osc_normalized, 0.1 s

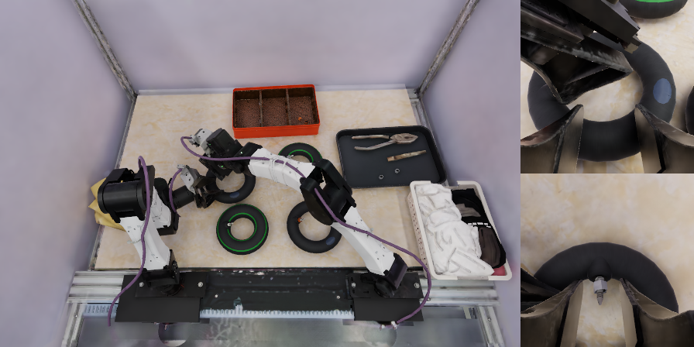R 371 193 56, 41 56 -72, 83 -56 3, 36. L 308 195 53, 56 -82 -12, -82 -57 1, 50. Camera -160 10 979, 48 4 -88, 1 -100 -4

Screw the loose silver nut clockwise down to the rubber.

[0.003, -0.001, -0.001, 0.000, 0.000, 0.000, 0.19, 0.000, 0.000, 0.000, 0.000, 0.000, 0.000, -0.17]
